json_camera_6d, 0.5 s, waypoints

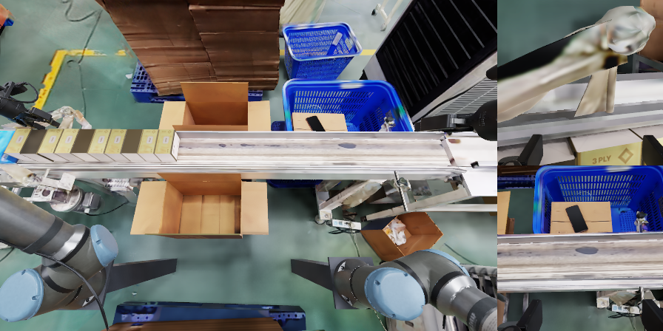R 447 -90 480, 1 -7 100, 100 2 -1, 88. L -843 -162 858, 28 38 88, 96 -11 -26, 87. Camera 816, 1 -39 -92
{"right": {"position": [0.447, -0.090, 0.480], "rotation": [0.020, -0.997, -0.073, 1.000, 0.020, -0.007], "gripper": 0.088}, "left": {"position": [-0.843, -0.162, 0.858], "rotation": [0.001, -0.919, 0.395, 0.959, -0.112, -0.261], "gripper": 0.087}}

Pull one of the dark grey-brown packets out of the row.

{"right": {"position": [0.447, -0.090, 0.480], "rotation": [0.020, -0.997, -0.073, 1.000, 0.020, -0.007], "gripper": 0.088}, "left": {"position": [-0.844, -0.143, 0.847], "rotation": [0.000, -0.919, 0.394, 0.959, -0.111, -0.260], "gripper": 0.087}}
